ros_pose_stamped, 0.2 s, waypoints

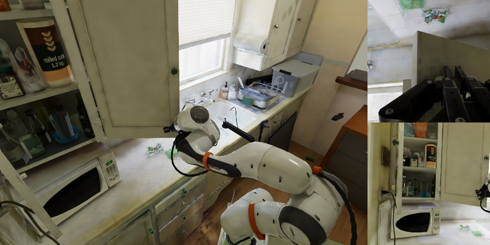R 438 -191 416, 57 -45 -69, 64 77 2, 12. Camera 57 515 1028, 33 -74 -58, -91 -41 0
pose: {position: {x: 0.4377, y: -0.1910, z: 0.4155}, orientation: {x: 0.316, y: 0.863, z: -0.123, w: 0.374}}
gripper: {position: 0.0116}

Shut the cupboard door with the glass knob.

pose: {position: {x: 0.4834, y: -0.2692, z: 0.4055}, orientation: {x: 0.292, y: 0.875, z: -0.119, w: 0.367}}
gripper: {position: 0.0123}
